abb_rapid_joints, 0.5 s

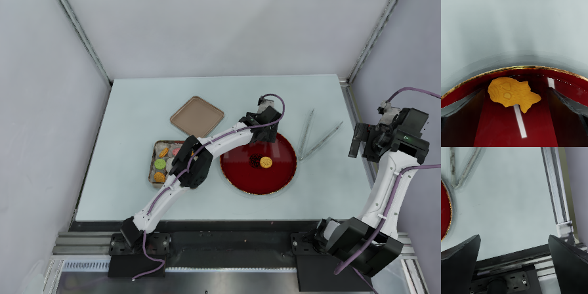R joints -33 65 69 -61 -10 -15, 225 -425 229, 55 -15 -82, -26 -97 0, 85. L joints -50 151 131 -34 -23 -28, 441 -130 25, 65 -16 -74, -23 -97 1, 77. Camera -175 0 967, 51 3 -86, 1 -100 -3
T_ROB_R: MoveAbsJ [-32.8,64.7,69.3,-61.1,-9.9,-14.6], vmax, fine, tool0;
T_ROB_R: g_MoveTo 85.0;
T_ROB_L: MoveAbsJ [-50.0,151.3,130.9,-33.6,-22.9,-28.5], vmax, fine, tool0;
T_ROB_L: g_MoveTo 77.1;

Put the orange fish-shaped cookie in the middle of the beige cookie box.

T_ROB_L: MoveAbsJ [-50.0,150.6,135.8,-39.8,-23.0,-28.2], vmax, fine, tool0;
T_ROB_L: g_MoveTo 55.2;
